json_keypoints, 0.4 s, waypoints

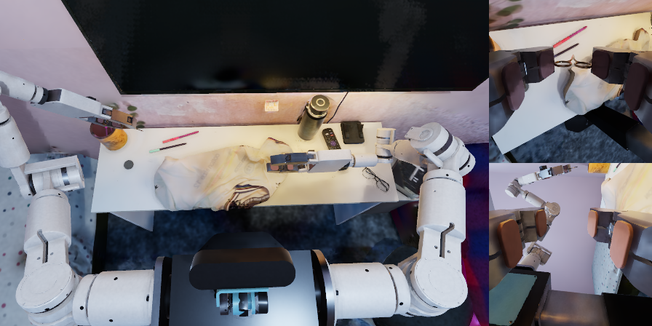R 416 -116 177, -5 99 9, 1 9 -100, 68. L 557 400 248, 15 -48 -87, -26 -86 43, 45. Camera 41 -1 1181, 36 -2 -93, -3 -100 0
{"right": {"points": [422.2, -235.5, 166.0, 415.4, -120.3, 221.1, 415.9, -112.1, 133.1]}, "left": {"points": [539.5, 457.0, 352.3, 548.6, 371.7, 262.2, 565.7, 427.9, 234.3]}}

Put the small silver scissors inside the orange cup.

{"right": {"points": [422.2, -235.4, 165.9, 415.4, -120.3, 222.4, 415.9, -111.8, 131.6]}, "left": {"points": [575.5, 516.5, 352.9, 591.7, 464.5, 241.3, 596.3, 527.8, 231.0]}}
